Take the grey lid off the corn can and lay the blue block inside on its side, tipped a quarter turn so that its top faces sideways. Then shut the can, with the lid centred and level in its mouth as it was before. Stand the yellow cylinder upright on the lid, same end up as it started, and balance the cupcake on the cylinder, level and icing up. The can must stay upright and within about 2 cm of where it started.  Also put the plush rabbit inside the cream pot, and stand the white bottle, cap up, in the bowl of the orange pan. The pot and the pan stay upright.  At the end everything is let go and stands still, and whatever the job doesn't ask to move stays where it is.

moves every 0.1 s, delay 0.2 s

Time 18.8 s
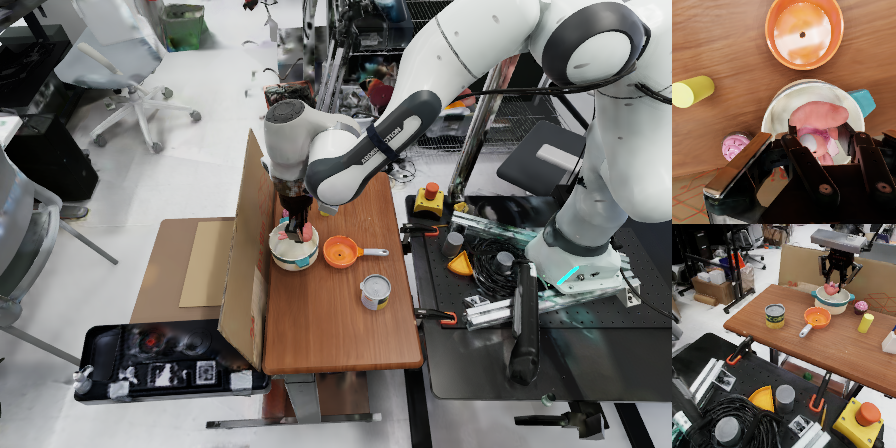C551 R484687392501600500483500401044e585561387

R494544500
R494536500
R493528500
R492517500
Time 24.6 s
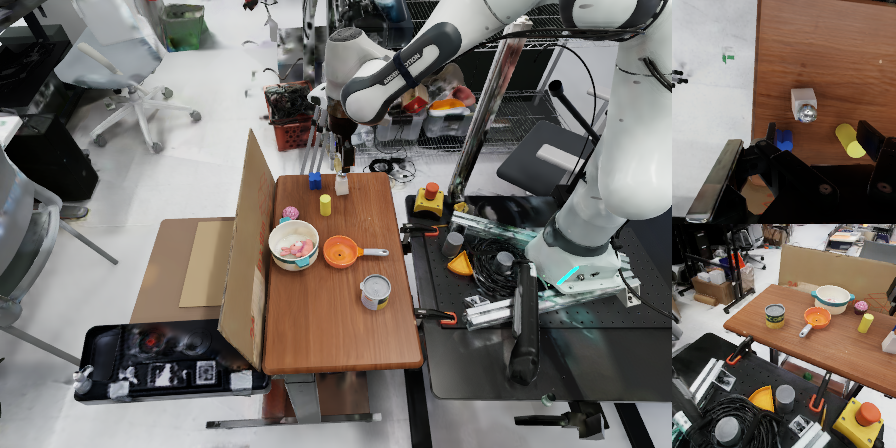C551 R509681448500600500519500402085e600553404

R496548503
R494530503
R493516503
R492506503
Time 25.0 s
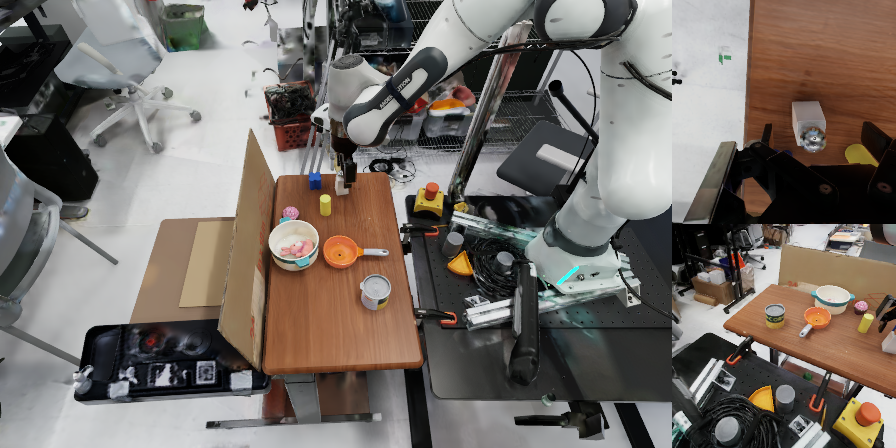C551 R511695448500600500520500402088e595557406

R492503503
R492503503
R493503503
R494504503
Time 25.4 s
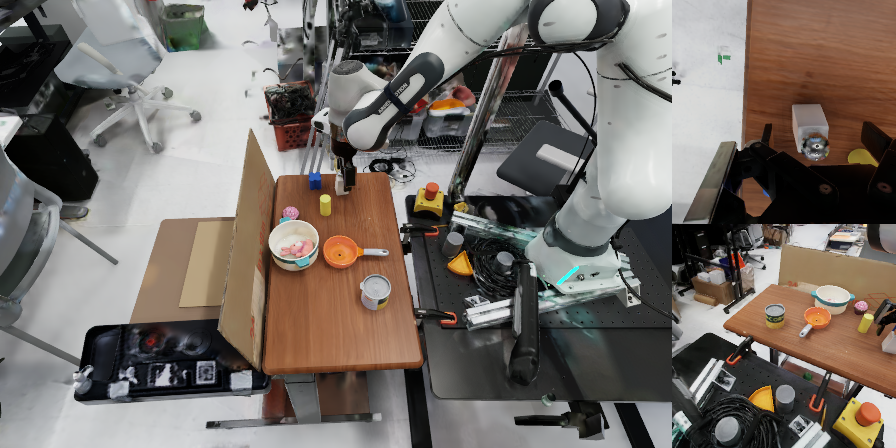C551 R510697448500600500520500402088e593559407

R496505502
R498504501
R499503500
hold
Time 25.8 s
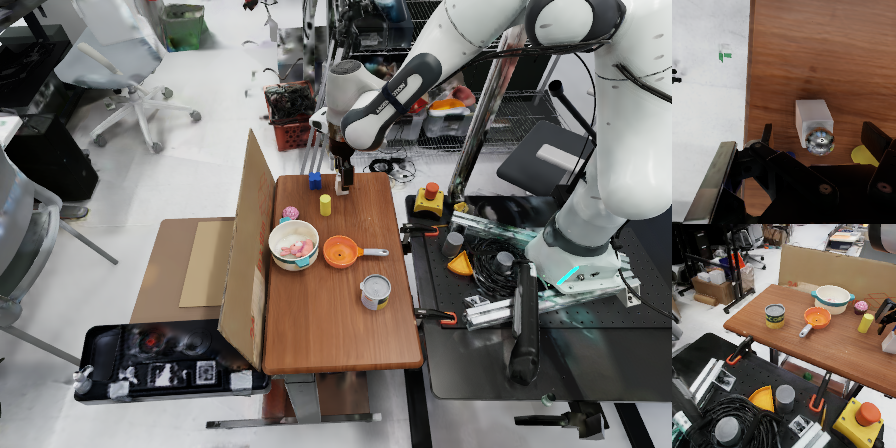C551 R509698449499600500520500402088e593560407

hold
R502498499
R502498499
R502498499
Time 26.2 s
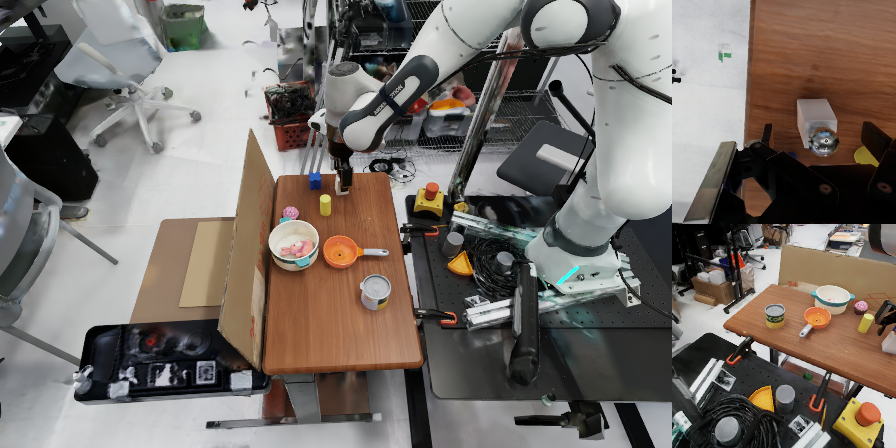C551 R508699449499600500520500402088e592560408

R502498499
R502498499
R501498499
R501498499
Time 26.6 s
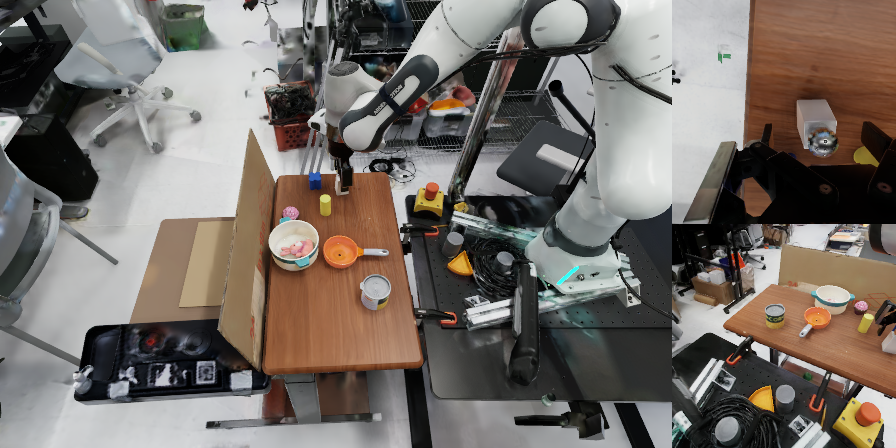C551 R508699449500600500520500402088e592560408

R501498499500500500460
R501498499500500500460
R501498499500500500460
R501498499500500500460
R501498499500500500460
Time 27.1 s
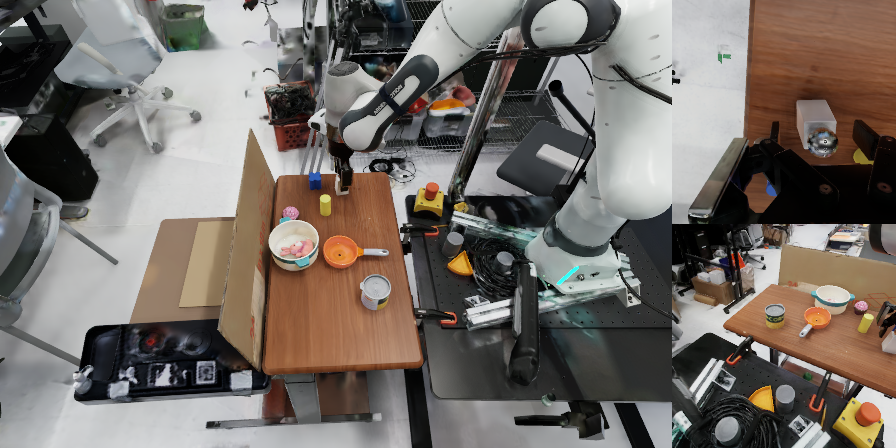C551 R508699449500600500520500402071e592560408

R501499499500499500460
R501499499500499500460
R501500499500500500464
R502500500500500500470
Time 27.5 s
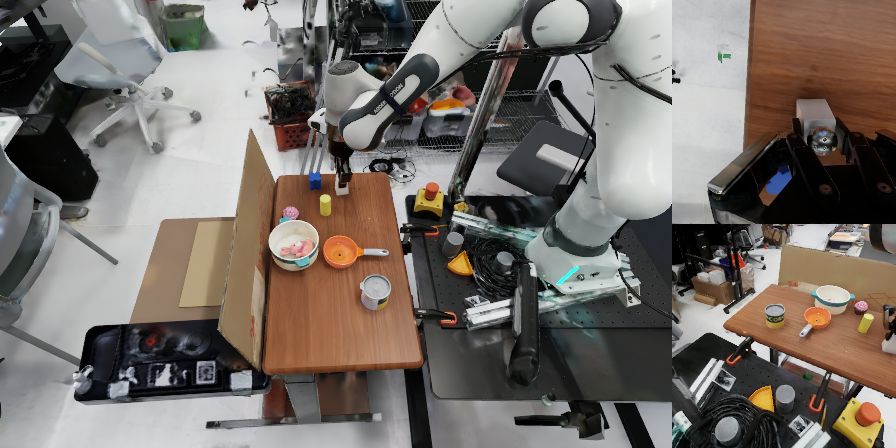C551 R508698449500600500520500402033e592560408

R502500500500500500471
R502489499500500500471
R502477499
R501455487500502500490
R501438475500503500490
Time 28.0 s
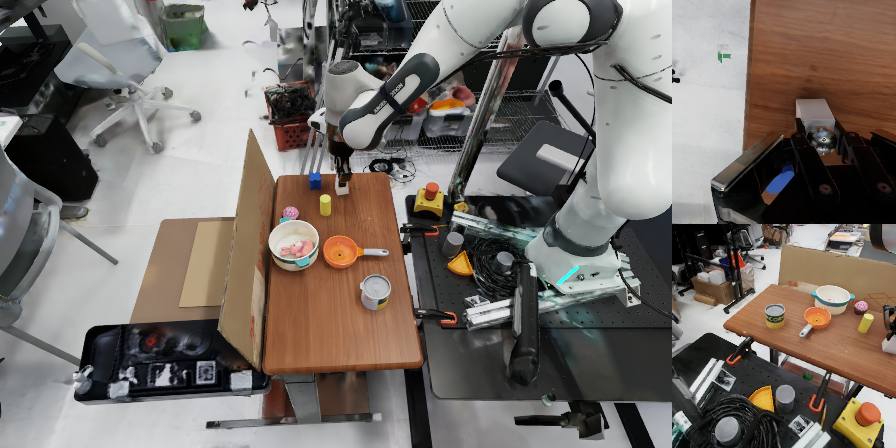C551 R508697449500600500521500402030e593559407

R501440449500507500490
R502450428501510500490
R504474413501513500490
R505493407501514500490
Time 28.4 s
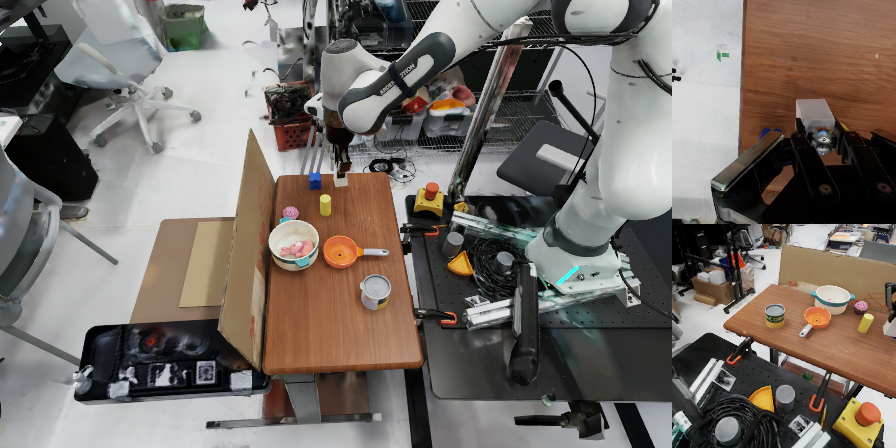C551 R507682441500600499519499402030e599553402

R506507410501515499490
R504513416502515500490
R501515429503513501490
R498515440503512502490
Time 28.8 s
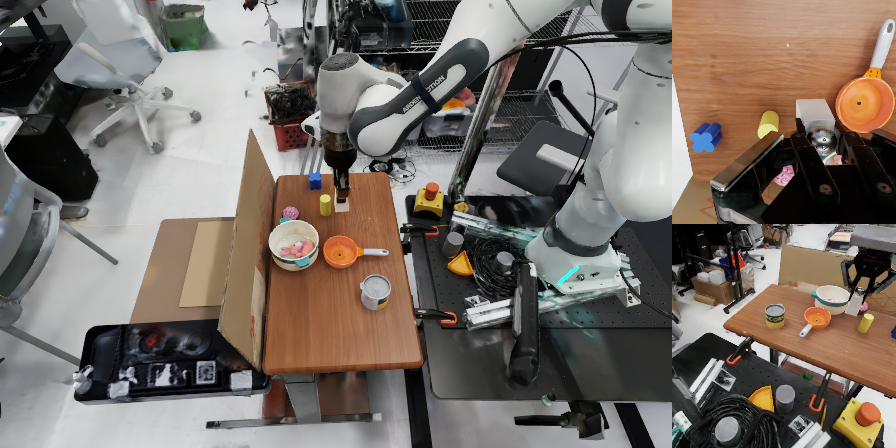C551 R508678411502600498508497400030e605548392

R497517462503509502490
R496518479503507503490
R495515495503505503490
R493513503503504502490
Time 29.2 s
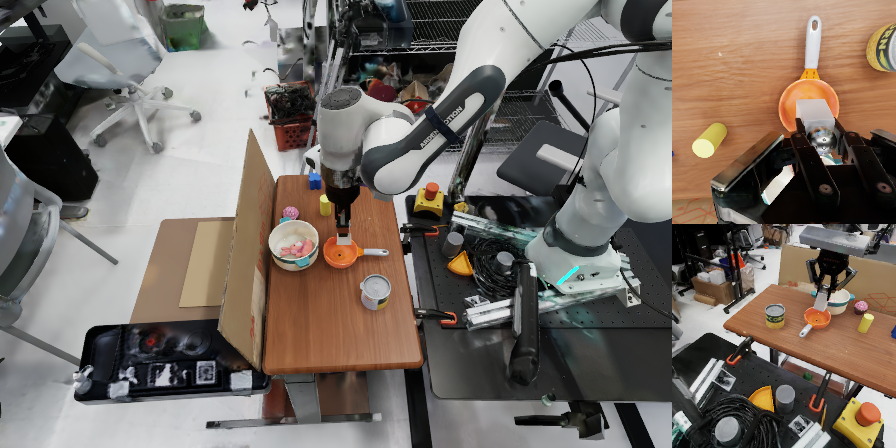C551 R509681390502600497498497400030e604547387

R492510506503503502490
R491508506503502502490
R491507506503502502490
R491507506503502502490
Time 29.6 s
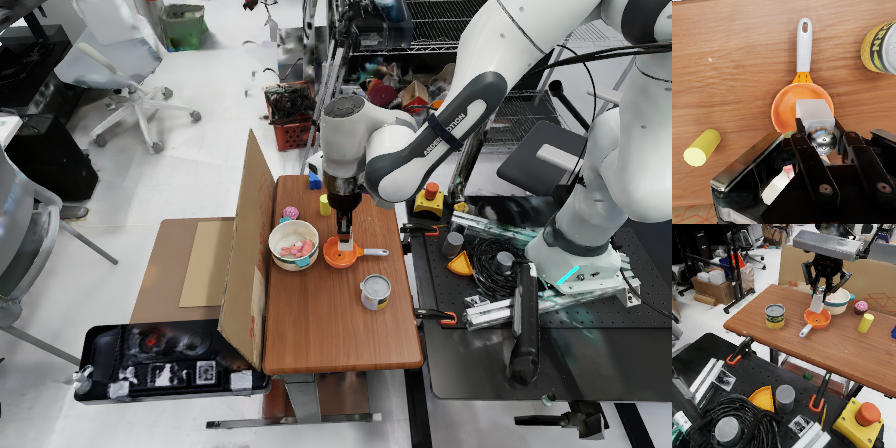C551 R510683388502600497496497400030e604548387

R492507505503502501490
R494505504
R495502503
R496500502
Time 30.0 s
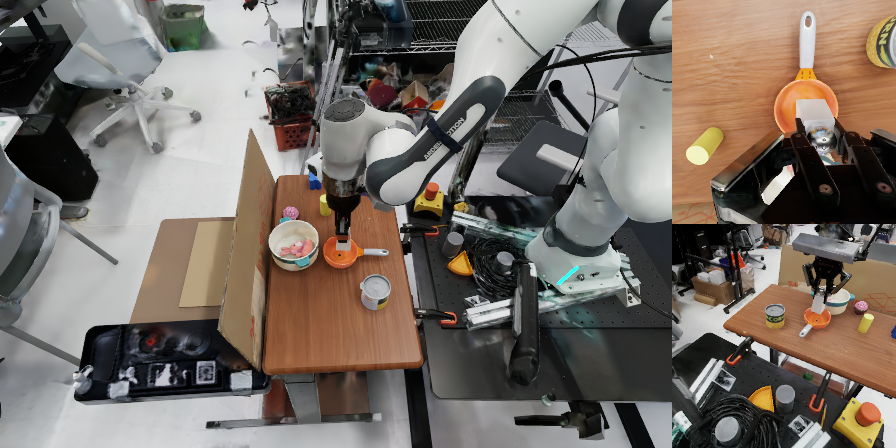C551 R509685389501600499495499400030e603548387

R497498501
R499498501
hold
hold
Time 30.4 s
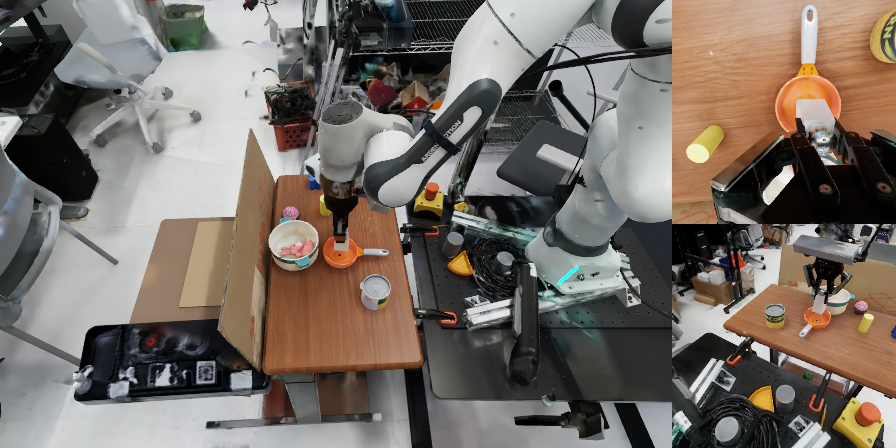C551 R507685390500600500494500400030e602549387

R502500500
R502500500
R502500500
R502500500
R502500500
R502500500
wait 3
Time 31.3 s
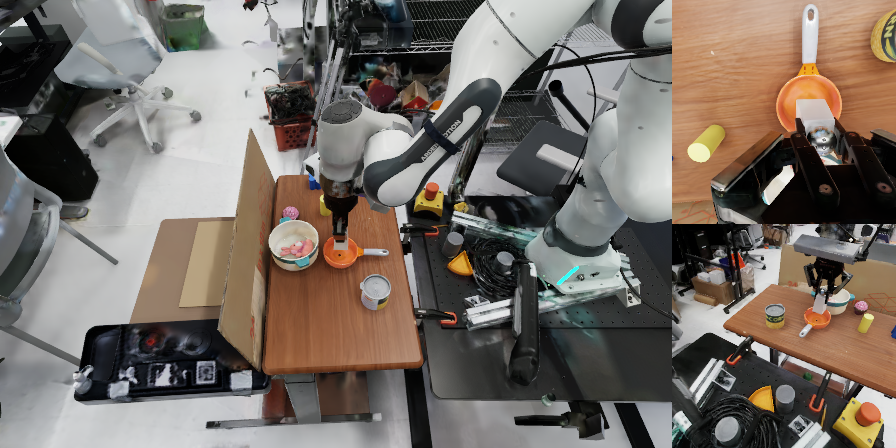C551 R507685390500600500494500400030e602549387

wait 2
R500507499
R500516498500499501490
R500527498
R499536498
R498534498
R498528499
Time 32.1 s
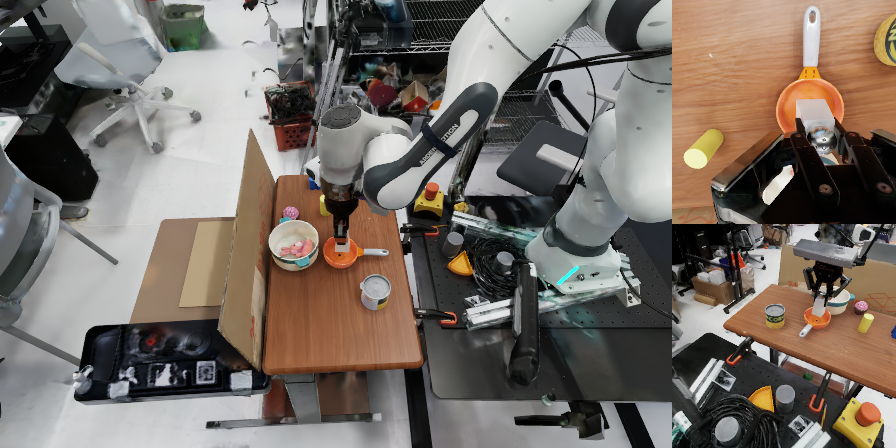C551 R508689390501600500495500400030e600550387

R497517499
R496507499
R496502499500501503490
R496501499
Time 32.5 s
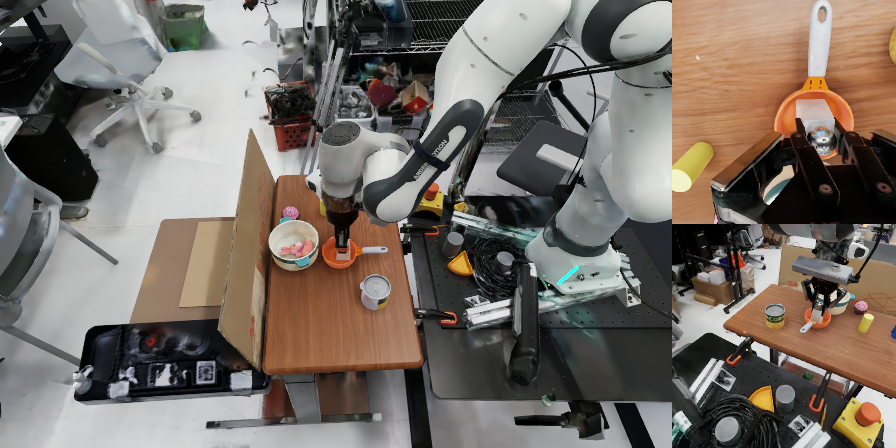C551 R509697390502600500495500400030e595553388

R496501499
R497501499
R498502498
R500502498
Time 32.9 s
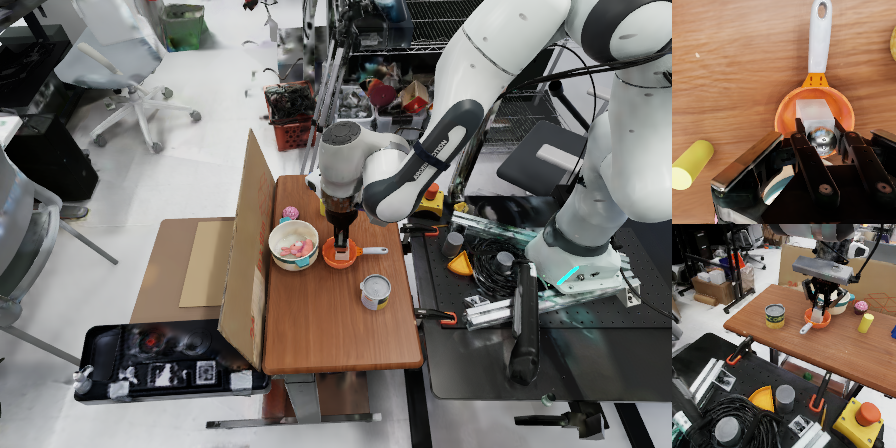C551 R508696390501600500495500400030e595553388

R501502499
hold
R502501500
R502501500
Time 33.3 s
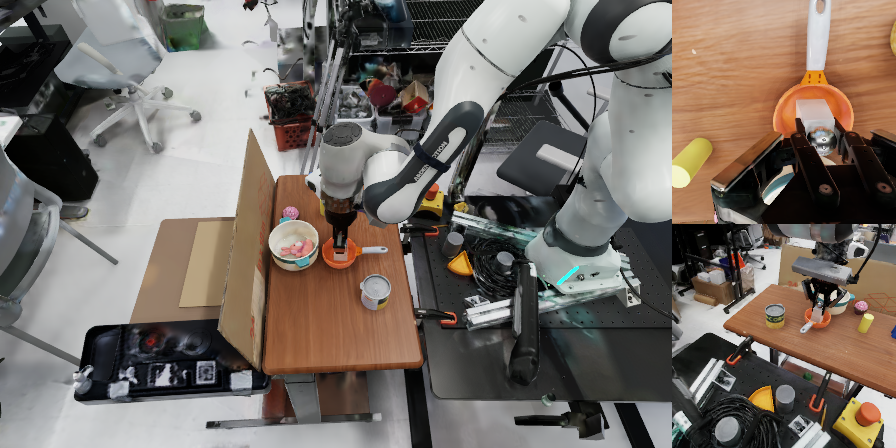C551 R507697390499600500494500400030e595553388

R502501500
R502501500
R502501500
R502501500
R502501500500500500540
R502500500500500500540
R502491500500500499540
R499479500500500500540
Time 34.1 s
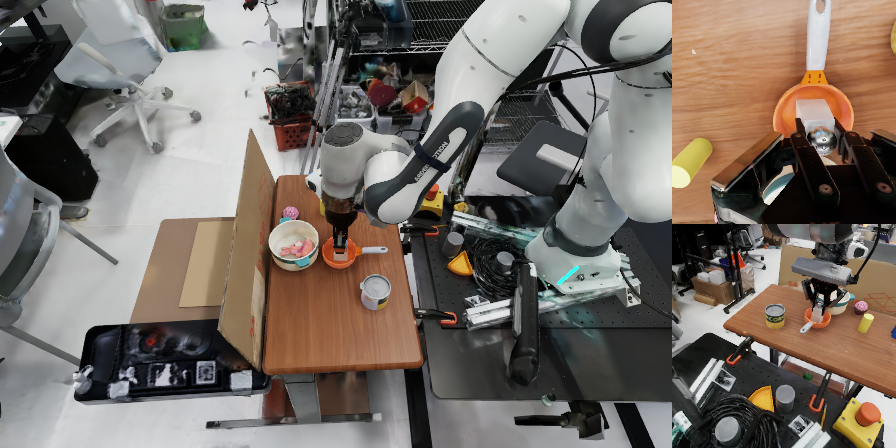C551 R507697390499600500494500400034e595553388

R499462496500499500540
R502448493500499500532
R515451475500496499523
R528460458499493499513
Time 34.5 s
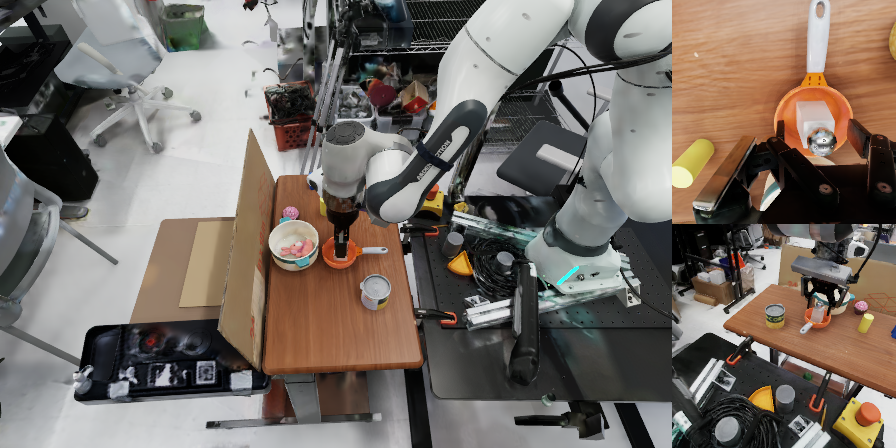C551 R508695390499600500494500400070e597552387

R541478442499491499500
R549493434499490498500
R547500439499491499500
R540502446499491500500
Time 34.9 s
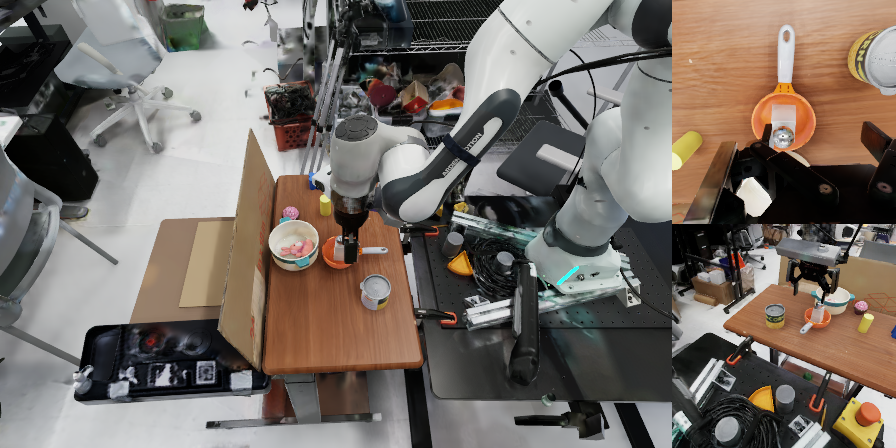C551 R514687378500600501501501400088e605547384

R529500462499494501500
R519496473500495501500
R509493486
R502490494
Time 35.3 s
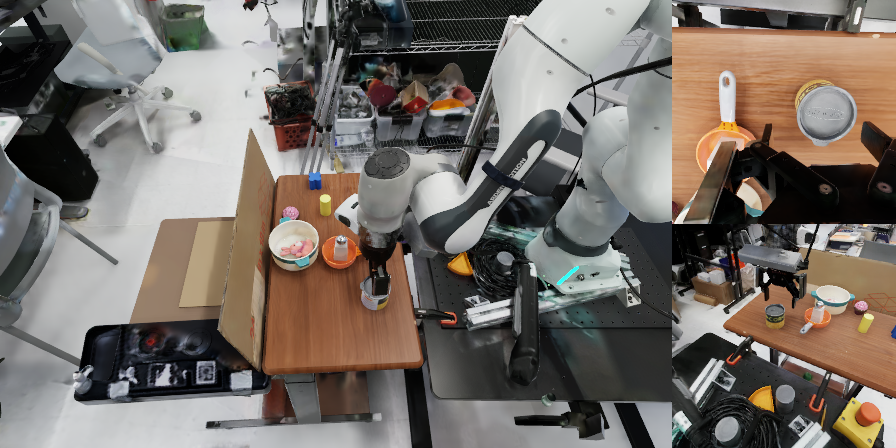C551 R526690362501600500510500401088e609545380

R498490498
R497490499
R497490499
R497490499
